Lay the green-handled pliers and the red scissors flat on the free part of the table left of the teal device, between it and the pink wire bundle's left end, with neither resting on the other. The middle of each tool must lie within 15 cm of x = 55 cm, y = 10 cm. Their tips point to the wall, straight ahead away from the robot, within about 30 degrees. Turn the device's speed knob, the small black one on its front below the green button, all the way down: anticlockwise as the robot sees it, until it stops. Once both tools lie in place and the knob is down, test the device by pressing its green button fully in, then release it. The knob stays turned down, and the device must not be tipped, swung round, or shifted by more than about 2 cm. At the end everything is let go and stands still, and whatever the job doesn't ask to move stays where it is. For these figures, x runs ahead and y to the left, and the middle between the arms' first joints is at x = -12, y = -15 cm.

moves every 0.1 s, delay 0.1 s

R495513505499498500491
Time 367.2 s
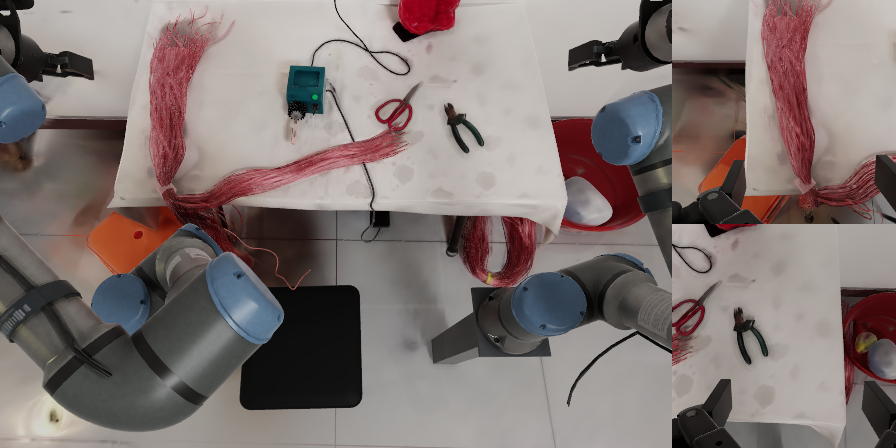C568 R613655389498588548600501503088 L378656384499587548600500503087

R491526511498496500491
R484545518497492499492
R481554522497491499500
R479561524497490499500
R478561525496490499500
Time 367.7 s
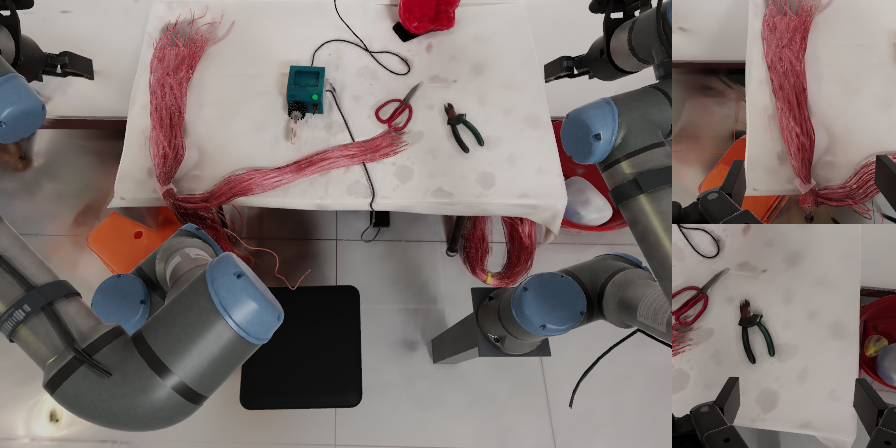C568 R608671395494589545599500512078 L378656384499587548600500503087

R478561524496489498500
R478561524496489498500
R479561524497490499500
R478562525496490499500
R478562525496490499500
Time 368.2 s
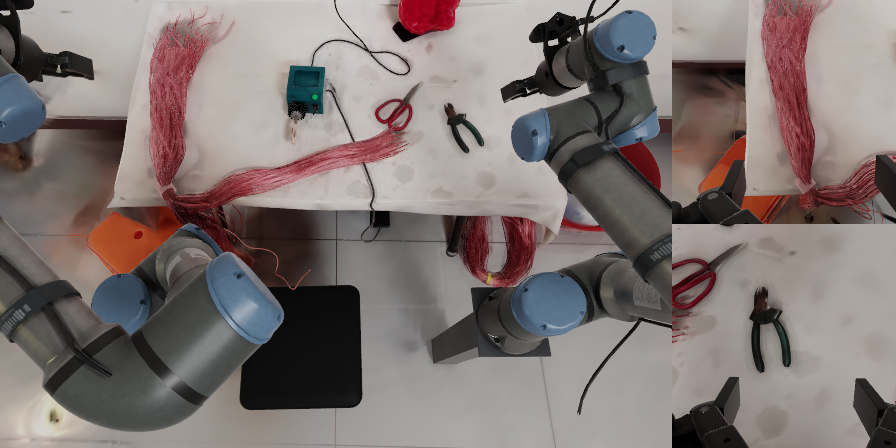C568 R598699407489592539596499528078 L378656384499587548600500503087

R478562524496489499500
R480562523497490499500
R480563522497491499500
R484557517498494499500
R489551511498496500500
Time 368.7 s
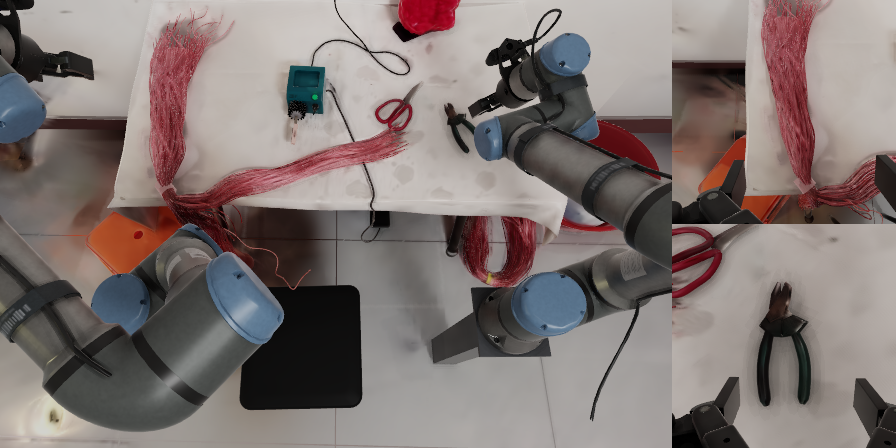C568 R589728418486594532591500542078 L378656384499587548600500503087

R494538506
R496531504
R498516502
R499508500
hold
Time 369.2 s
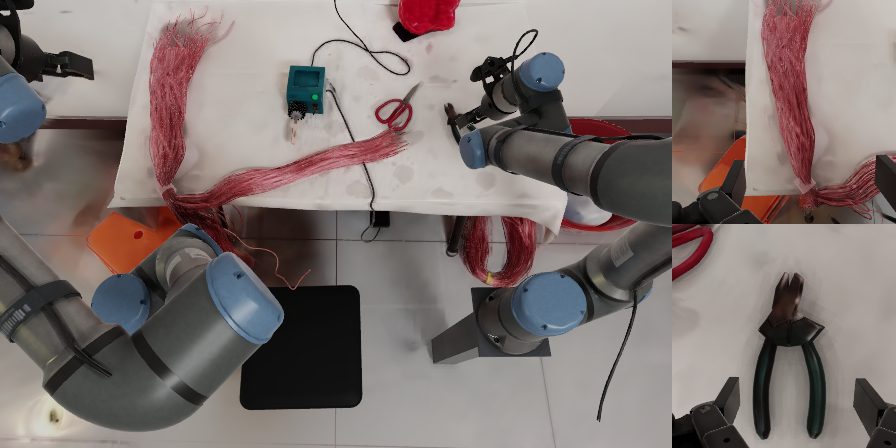C568 R586742421485594530590500544078 L378656384499587548600500503087

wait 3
R496506505
R493511510
R490520514
R490524515
R493527510
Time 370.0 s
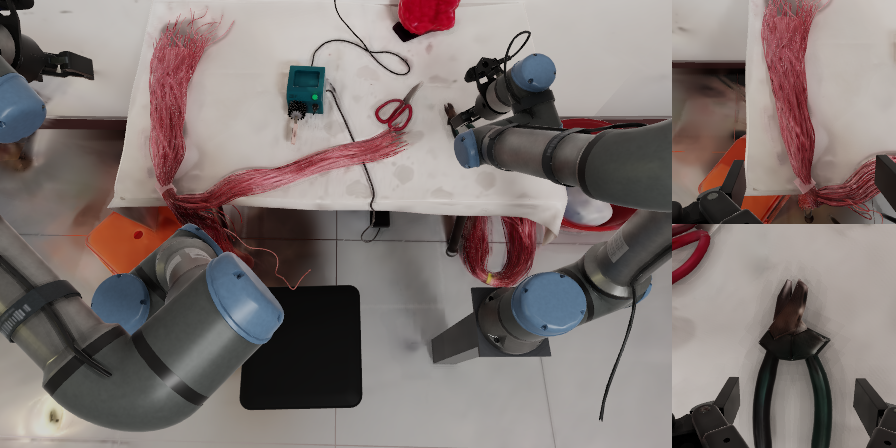C568 R584747424485594530590500544078 L378656384499587548600500503087

R497524505
R500518500
R500512500
R500505500500501500460
R500501500500501500460
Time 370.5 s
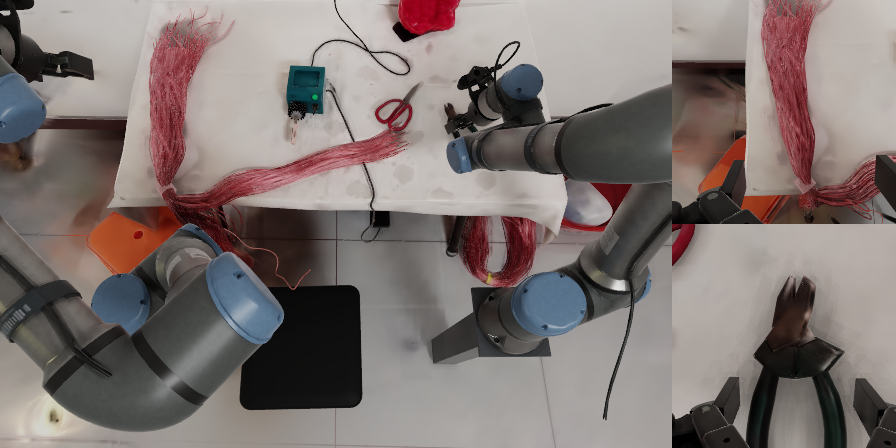C568 R583756426485594531590500544077 L378656384499587548600500503087

R500499500500500500460
R500499500500499500460
R500500500500500500460
R500500500500500500460
R500500500500500500460
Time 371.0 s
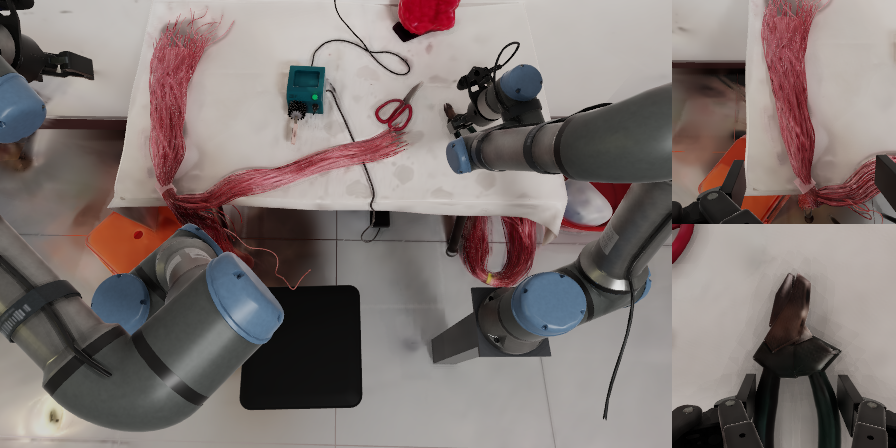C568 R583756426485594531590500544058 L378656384499587548600500503087

hold
hold
R500492500
R500484500
R500471501
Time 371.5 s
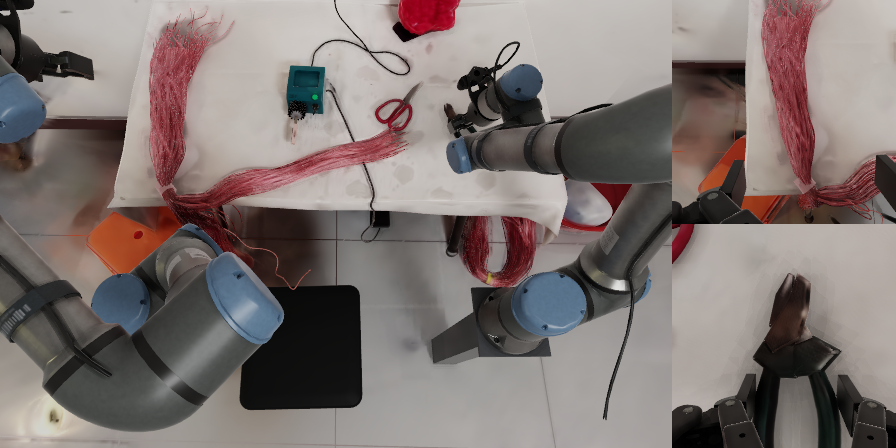C568 R583755426485594530590500544058 L378656384499587548600500503087

R500465501
R500464501
R500467501
R500480501
R500490501
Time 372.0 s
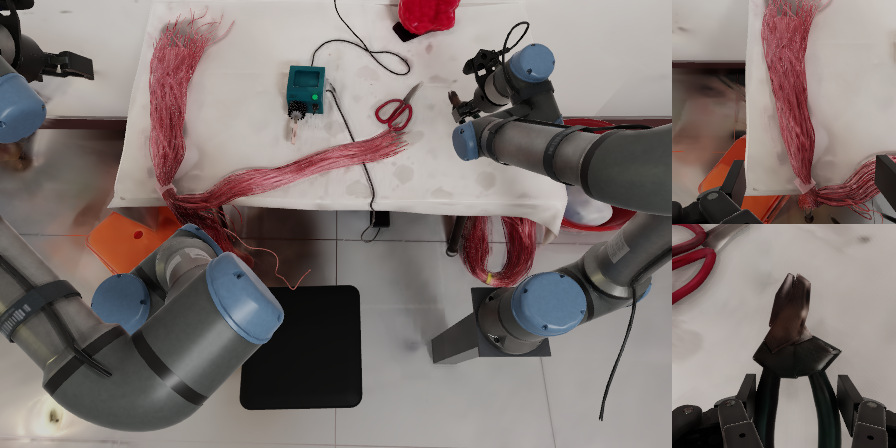C568 R583740426485594530590500544058 L378656384499587548600500503087

hold
hold
R484497502500501500490
R469494503500503500490
R446490503500504500490
R437489503500505500490
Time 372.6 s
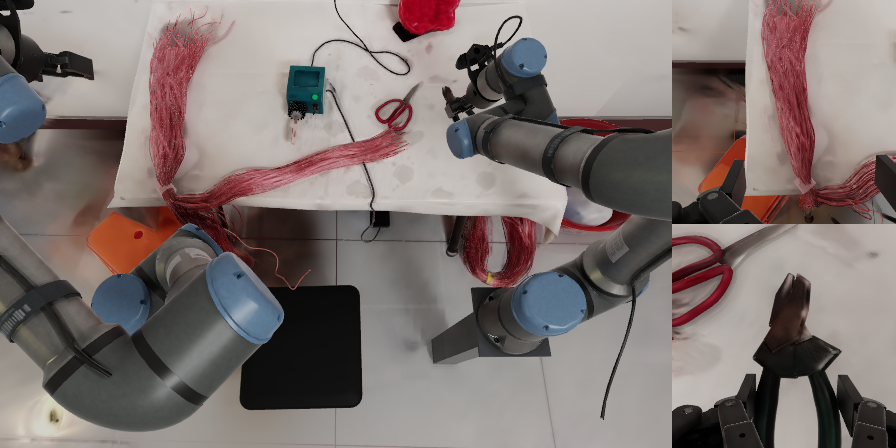C568 R576738426486594531591500542058 L378656384499587548600500503087

R427487504500505500490
R428488505500505500490
R427489505500505500490
R428489504500505500490
R428489504500505500490
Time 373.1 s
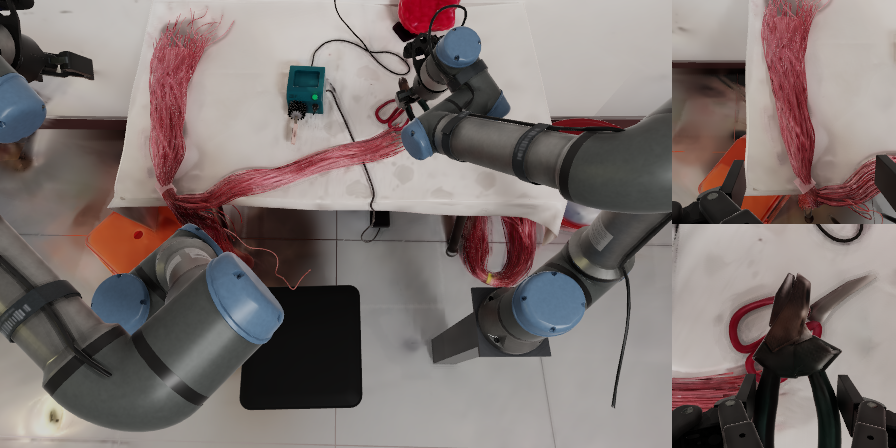C568 R544733429488594532594500535058 L378656384499587548600500503087

R428489504500505500490
R427492504500505499490
R427494504500505499490
R427497504500505500490
R427498504500505500490
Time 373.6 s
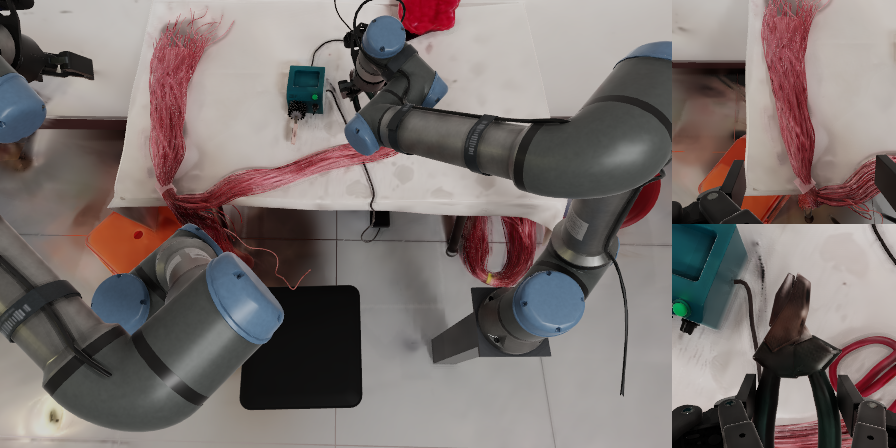C568 R510728431491594533596500527058 L378656384499587548600500503087

R427500503500505500490
R427501504500505499490
R427502504500505500490
R426502504500505500490
R427502503500505500490
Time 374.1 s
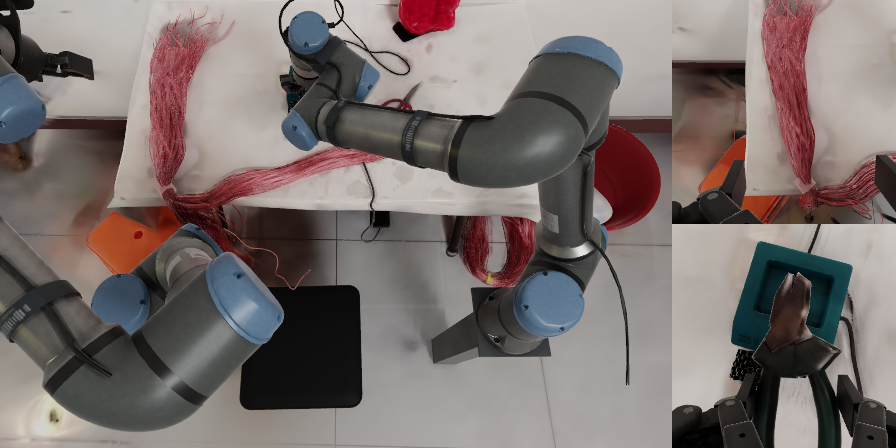C568 R477727433493594534598500519058 L378656384499587548600500503087

R427502503500505500490
R427502504500505500490
R427502504500504500490
R427503504500505499490
R427504503500505499490
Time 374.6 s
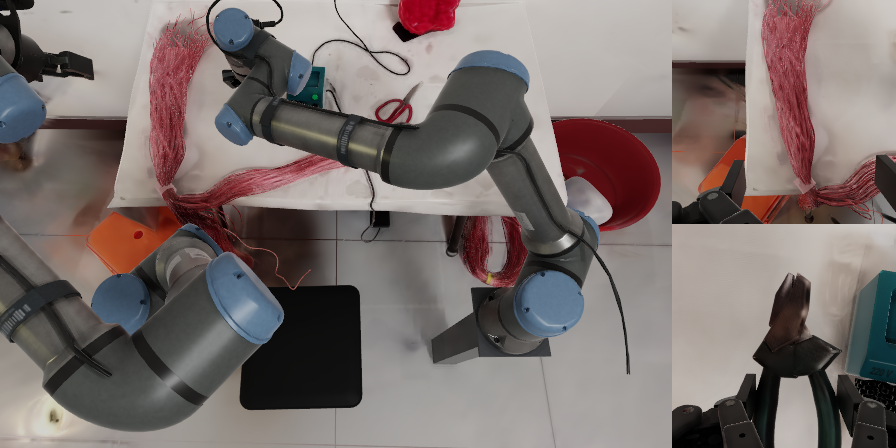C568 R443727436496594534599500512058 L378656384499587548600500503087

R432516503500505499490
R438528502500504500490
R457542501
R472548500
R489548500
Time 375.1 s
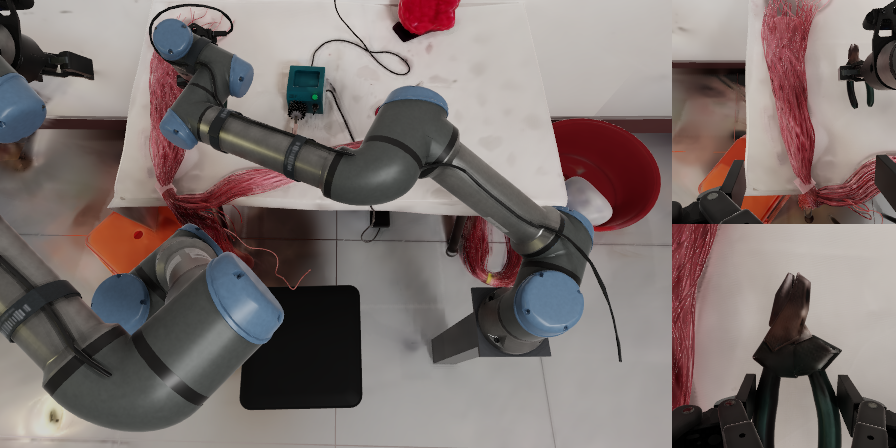C568 R417737438498594534600500506058 L378656384499587548600500503087

R494544500
R499534499
R500529499
R500518499
R500514499
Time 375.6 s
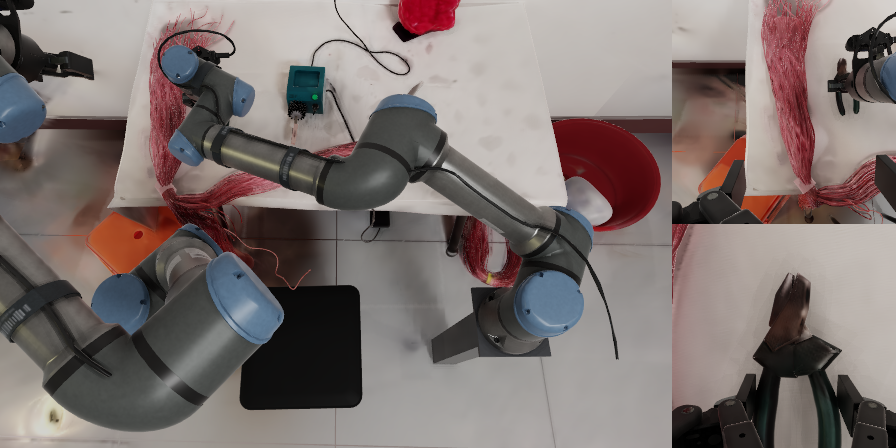C568 R415754438498594534600500506058 L378656384499587548600500503087

R500507499500501499517
R500505499500501499517
R499503499500500500517
R499503498500500500512
R500503498
